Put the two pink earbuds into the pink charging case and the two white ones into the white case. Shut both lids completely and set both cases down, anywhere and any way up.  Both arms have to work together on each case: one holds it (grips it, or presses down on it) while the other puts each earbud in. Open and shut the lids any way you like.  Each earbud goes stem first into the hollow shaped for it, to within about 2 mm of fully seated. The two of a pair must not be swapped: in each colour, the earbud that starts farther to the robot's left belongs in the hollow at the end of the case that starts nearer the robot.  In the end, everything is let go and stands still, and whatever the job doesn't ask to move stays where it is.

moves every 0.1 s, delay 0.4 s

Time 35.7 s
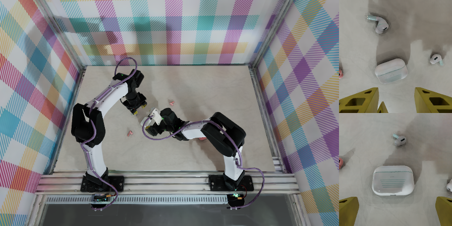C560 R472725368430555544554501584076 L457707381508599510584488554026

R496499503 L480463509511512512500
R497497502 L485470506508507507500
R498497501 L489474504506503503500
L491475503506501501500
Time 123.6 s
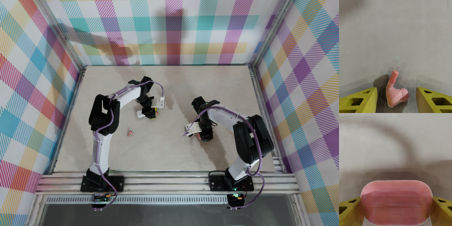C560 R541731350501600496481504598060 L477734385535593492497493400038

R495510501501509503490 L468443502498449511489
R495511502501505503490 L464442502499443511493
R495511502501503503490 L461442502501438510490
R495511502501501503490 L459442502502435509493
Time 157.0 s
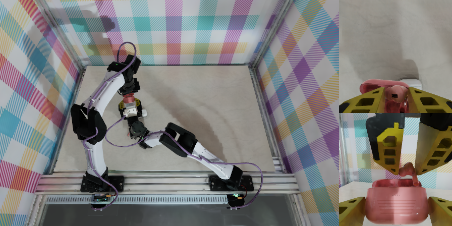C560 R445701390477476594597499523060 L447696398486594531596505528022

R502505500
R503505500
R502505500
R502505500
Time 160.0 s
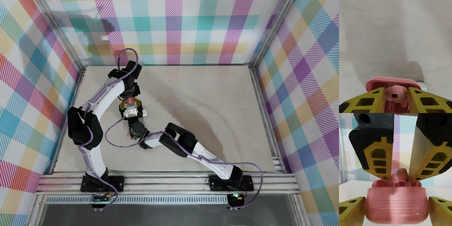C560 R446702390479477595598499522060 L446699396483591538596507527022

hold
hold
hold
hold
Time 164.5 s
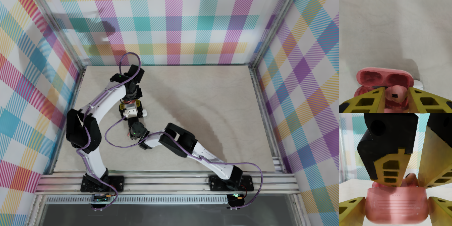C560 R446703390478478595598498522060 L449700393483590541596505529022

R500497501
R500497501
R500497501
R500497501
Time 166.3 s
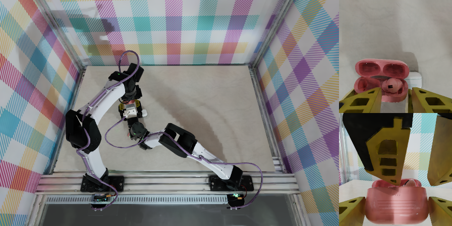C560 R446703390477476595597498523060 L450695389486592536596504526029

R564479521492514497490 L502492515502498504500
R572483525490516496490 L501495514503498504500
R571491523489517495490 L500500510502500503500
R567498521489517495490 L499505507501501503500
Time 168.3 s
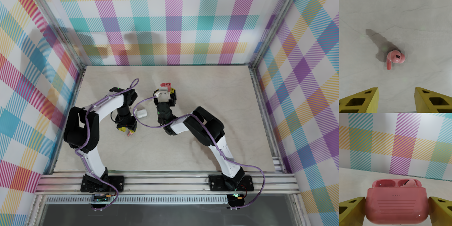C560 R494702407506499600598483494060 L444724353499597475598496480035

R497500499 L497505515505501501500
R497499499 L497505515505501501500
R497499499 L497505514504500501500
R498499500 L497504511503500502500
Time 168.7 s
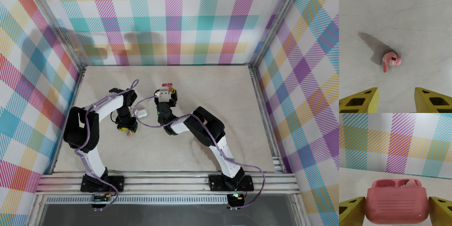C560 R495703407508501600598483492060 L445725353500597475597494478035

L497503507502501502500
L498501506
L498499505
L499498503
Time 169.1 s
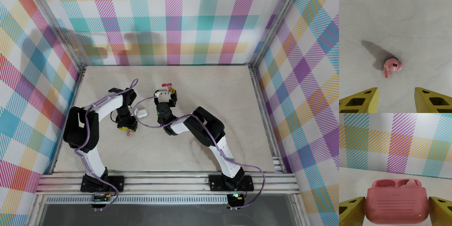C560 R494703407507501600598483493060 L445726355502597477597493478035

L500498502
hold
hold
hold
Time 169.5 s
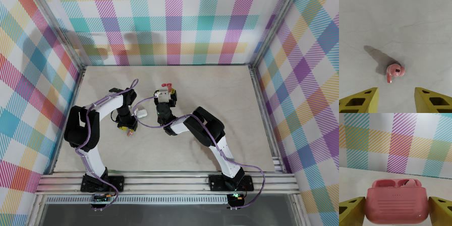C560 R494703407507501600598483493060 L444726356500598478597495477035

hold
L500502499500501500500
L501505500500502500500
L501510499500504500500
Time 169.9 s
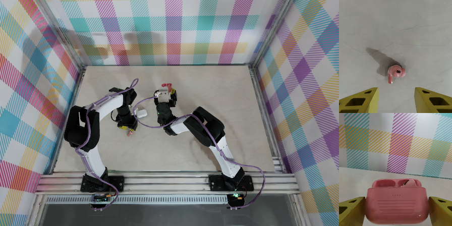C560 R494703407507501600598483493060 L444726357500598479597495476035

L501515499500505500500
L501518497499504500500
L501519493499503501500
L500517491
L500514491
L500511493
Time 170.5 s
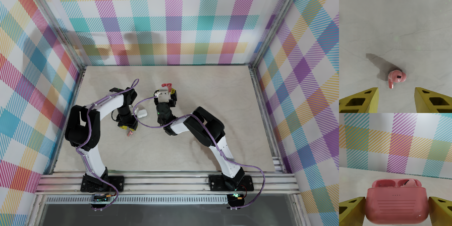C560 R494703407507501600598483493060 L445728358500598480596495474035

L500510493
L500510492
L500509492
L500509491
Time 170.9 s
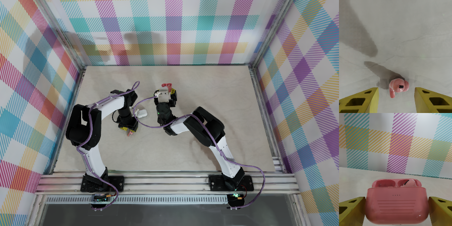C560 R494703407507501600598483493060 L444731358500598481596495473035

L500509491
L500509491497501500496
L500508491497501500500
L500507491
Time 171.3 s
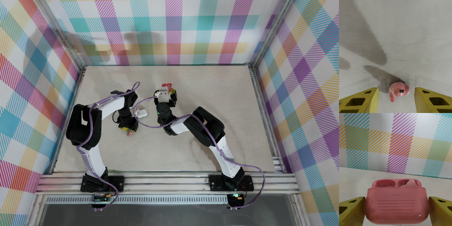C560 R494703407507501600598483493060 L444732358500598481596495473035

L500506491
L500506492
L500505493
L501503496
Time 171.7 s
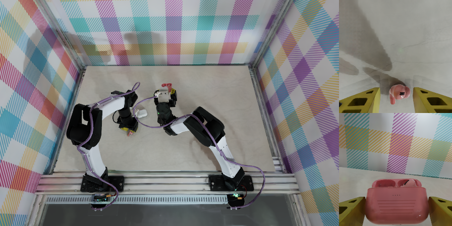C560 R494703407507501600598483493060 L444732358500598481596495473032

L501502498500501500495
L501501498500501500495
L501500499500500500494
L501499500500500500494
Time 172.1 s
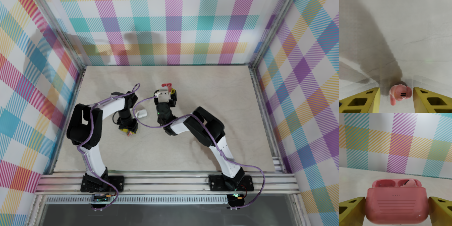C560 R494703407507501600598483493060 L444734356499598479596495473032

L500499500500500500494
L500499500500500500494
L500499500500500500494
L500499500500500500495
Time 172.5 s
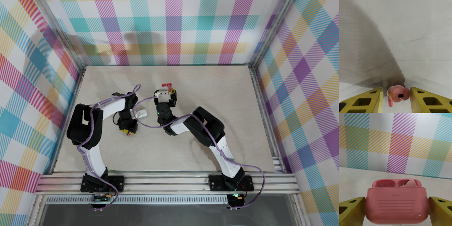C560 R494703407507501600598483493060 L444734356499598479596495472023

L500499500500500500495
L500499500500500500507
hold
hold
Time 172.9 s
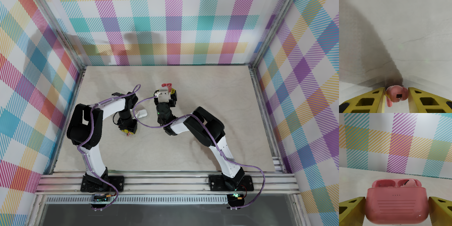C560 R494703407507501600598483493060 L444734356499598479596495472022

hold
L500495500
L500491500
L500479503501499500500
L500467505502498500500
L499456513505496501500
L497448518508493501500
R496500498501499500490 L495443526513489501500
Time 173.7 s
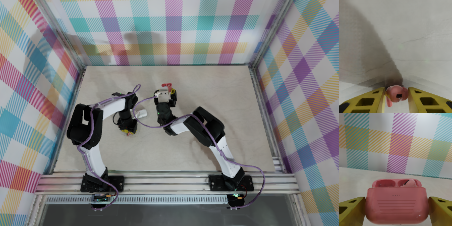C560 R494703407507501600598483493060 L444734356499598479596495472022

R492500497 L492440532516485502500
R481500493503496502490 L489434542520480502500
R470501488504494502490 L486429550523476502500
R454506481505491503490 L484427554525473500500
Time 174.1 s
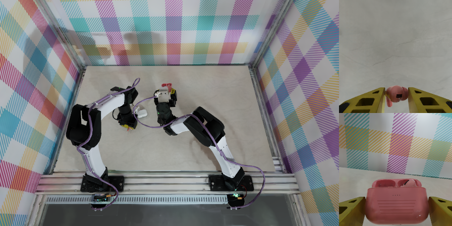C560 R494702407507501600598483493060 L446723362500599485596496473022

R443513477505489502490 L484428553525473500500
R432523474504487502490 L485438545522475499500
R427527471505486501490 L486448540519477499500
R429526473505487502490 L487465531513480499500
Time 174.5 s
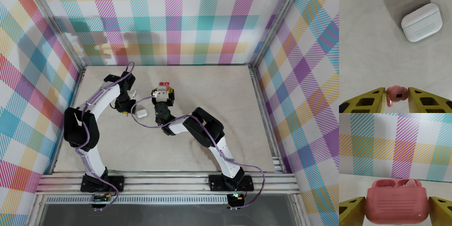C560 R487696405503495600599489496060 L446705378501600508599500489022

R434524474505487502490 L487476526510482499500
R446524479504489500490 L488486518506486499500
R455524482503490499490 L489490512504489499500
R467526488502492497490 L491492509504492500500
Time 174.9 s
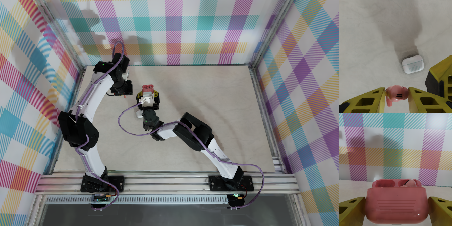C560 R464696397490486599600497509060 L445686391501595530600497507022

R475528491501493496490 L492494508503493500500
R483530494500495494490 L492495508503494500500
R487531495499496493490 L492496508503494500500
R489531495499496493490 L493501508503495500500
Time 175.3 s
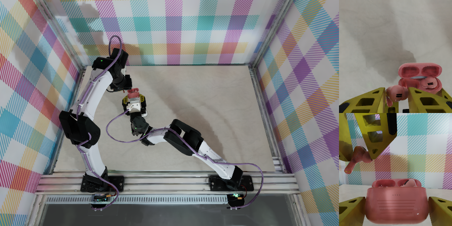C560 R450695392483480597598503517060 L444684394499595532599496514022

R490531495499496493490 L493507508503495500500
R490531495499496493490 L495514508503496499500
R490531495499496493490 L495520509503496499500
R491529495498497493490 L495518511505497499500
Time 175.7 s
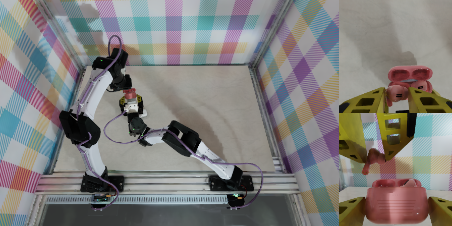C560 R448694391483479596598504519060 L443685394498595532599497515022

R494519497499498495490 L496514514507497498500
R497507498 L497508514508497498500
L497502514509497498500
L498496513509497498500
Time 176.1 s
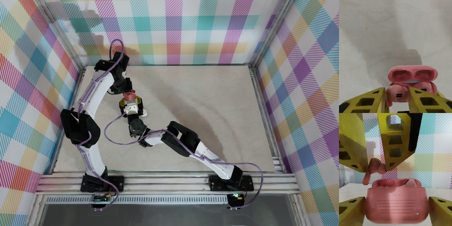C560 R447701390480480596598500521060 L442693393496596528599499516022

L498492511509497498500
L497489510508497498500
L497489508508498498500
L497488508507498498500
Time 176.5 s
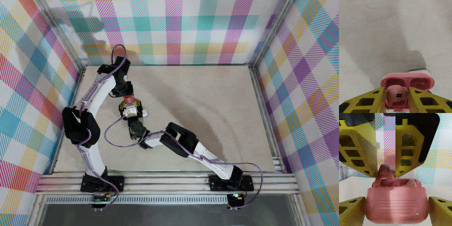C560 R446702390478481596597498522060 L442698394496596528599499517022

L497488507507497498500
L497487506507498499500
L498489504505498499500
L499492502503499499500
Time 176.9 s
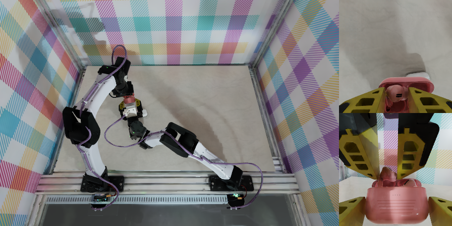C560 R446702390478481596597498522060 L442699395497596529599498517022

L499496501
hold
hold
hold
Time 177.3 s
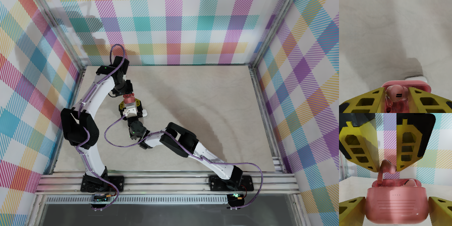C560 R446702390478481596597498522060 L442696397498594534598496518022

hold
L501501499501501500500
L501503498502501500500
L501505496503501500500
L502506495504502499500
L503505496505502499500
L504504498505502499500
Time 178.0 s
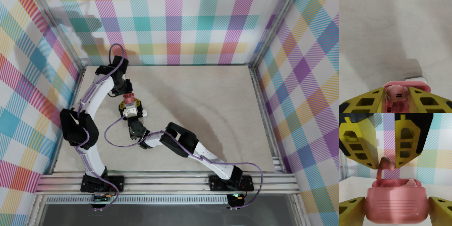C560 R446702390478481596597498522060 L441696397498594535598496519022

L505504500505503499500
L505503501504502500500
L504502501503502500500
L504501501
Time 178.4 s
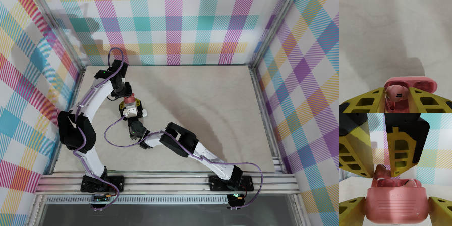C560 R446702390478481596597498522060 L441698394498593537598494519022

L503501500
L503501500
L503502499
L503501499
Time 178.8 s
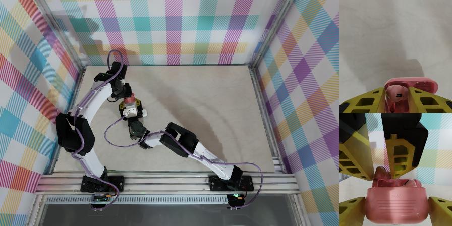C560 R446702390478481596597498522060 L441698395499592540598493518022

L502501499
L502500499
hold
hold
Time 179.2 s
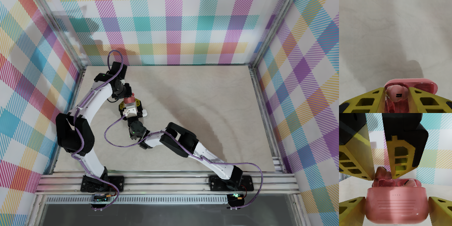C560 R446702390478481596597498522060 L441699395499591541598493518022

hold
hold
hold
hold
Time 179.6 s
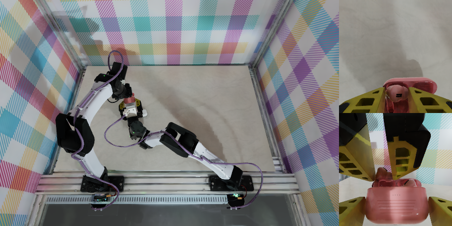C560 R446702390478481596598498522060 L441699394499591541598493518022

L500501498499501500500
L499501497499501499500
L499502495
L500503494
L502503494
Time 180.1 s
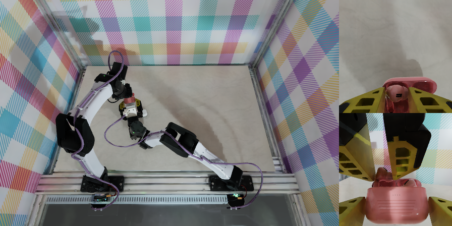C560 R446702390478481596598498522060 L441699394499591541598493517022

L502505492
L503506491497500498500
L502506492497500498500
L502505493
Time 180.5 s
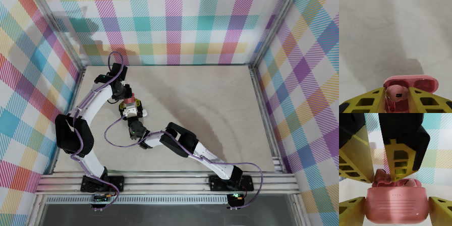C560 R446702390478481596598498522060 L441699394500591542598493517022

L502504494
L501503495
L501503496
L501503496
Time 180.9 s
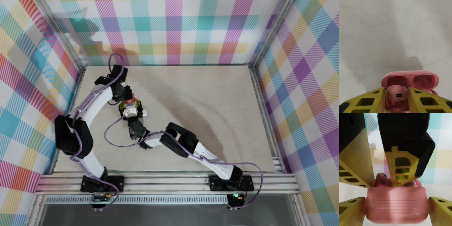C560 R446703390478481596598497522060 L442700392500591541598493516022

L501503496
L501502496
L501502496
L500502496
L500502496
L500502496
L500502497
L500502497
L500503497
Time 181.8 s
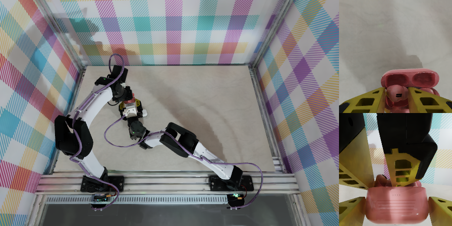C560 R446703390478481596598497522060 L442700392500591541598493516022

L501502497
L501502498
L501502498
L500502498
L501502498
L500502498
L501502498
L500502498
L501502498
L500502498
L500502498
L500502498
L500502498499500500514
L500502498499500500507
hold
R498498500
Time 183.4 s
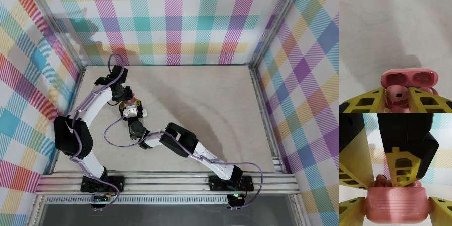C560 R446703390478481596598497522060 L442700392501591541598492516022

R498498500
R498498499
R498498499
R498498499
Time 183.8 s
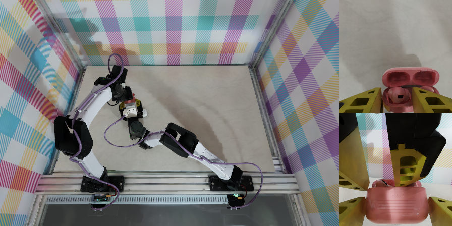C560 R446703390479482596598497521060 L442700391501591540598491517029

R499498500
R498498500
R498498500
R498498499
R498498499 L500499500
R498498499 L500497499
R499498500 L500488497
L500479496
L500473496
L501469498
R502501501 L501470502
R503502501 L501471507505500500500
R503502502 L501473513507500500500
R503502502 L502476516508500499500
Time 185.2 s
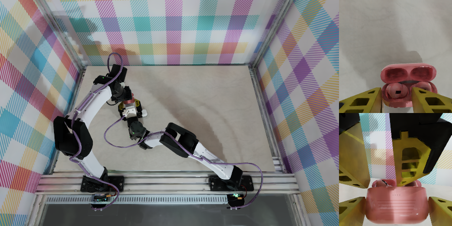C560 R444702389476480595597498524060 L441698389500593536598493517029

R503502501 L502478517509500499500
R503502501 L502480518509500499500
R503502501 L502481519510500499500
R503502501 L502481519510500499500
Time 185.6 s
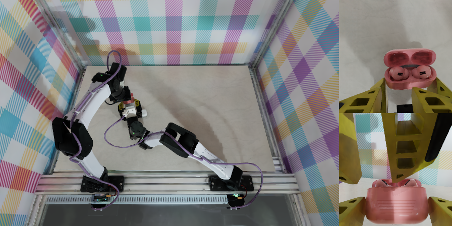C560 R444702389476480595597498524060 L441695386500595532598495517029

R502502501 L502483518509500499500
R501502501 L501487516508500500500
L501492513506500500500
L500497508504500500500
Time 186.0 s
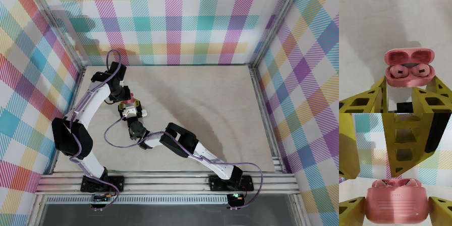C560 R445702389477480595597498523060 L441694386500594533598494517029

L500499505
L499500503
hold
L498501500
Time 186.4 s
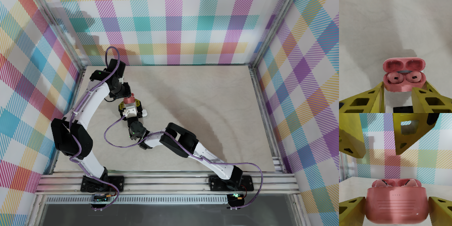C560 R445702389478481596597498522060 L442691390502592539598491516029

L498502499
L498502499
L498502499
L499502499
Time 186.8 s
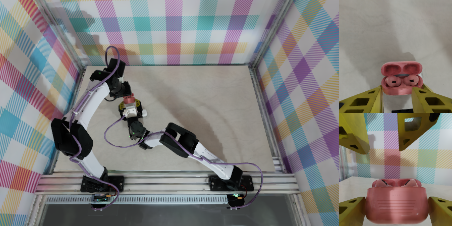C560 R445702389478481596597498522060 L442690390502592540598491516029

L499502499
hold
L499502499
hold
L500502499
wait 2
R499502497499498499490 L497502496499499500500
R498504494498496499490 L494502494499497500500
R494510486494492496490 L485502486499494500500
R491516478490487494490 L478499479500490500500
R486520466484481491490 L465494469501485500500
R479516455480476492490 L456487464504480499500
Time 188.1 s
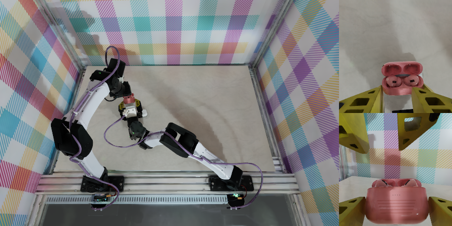C560 R445703389478481596597497522060 L442691390501592540598492516029

R474515447476474492490 L446487455504475499500
R473520445472475492490 L439490449503472499500
R479527451471479491490 L435494444502470499500
R486534457471484489490 L434497439500469499500
